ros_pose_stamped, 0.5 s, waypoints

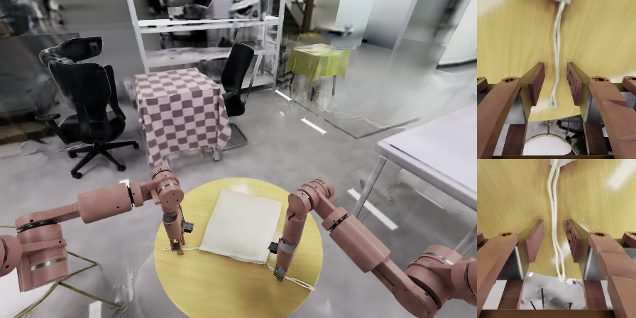R 408 -140 17, 1 -1 -100, 84 -54 1, 28. L 496 201 16, 0 0 -100, -100 -8 0, 28. Base. Camera 56 0 740, 79 0 -61, 0 -100 0
right_pose: {position: {x: 0.4079, y: -0.1404, z: 0.0174}, orientation: {x: 0.876, y: 0.482, z: 0.001, w: 0.006}}
right_gripper: {position: 0.0283}
left_pose: {position: {x: 0.4961, y: 0.2006, z: 0.0158}, orientation: {x: 0.733, y: -0.680, z: -0.003, w: 0.000}}
left_gripper: {position: 0.0283}
base: {forward: 0.0000, left: 0.0000, turn_left: 0.000}

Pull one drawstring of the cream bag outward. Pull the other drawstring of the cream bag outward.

right_pose: {position: {x: 0.4074, y: -0.1406, z: 0.0149}, orientation: {x: 0.877, y: 0.480, z: 0.002, w: 0.001}}
left_pose: {position: {x: 0.4961, y: 0.2006, z: 0.0144}, orientation: {x: 0.730, y: -0.684, z: -0.003, w: 0.000}}
left_gripper: {position: 0.0289}
base: {forward: -0.0005, left: -0.0001, turn_left: 0.001}
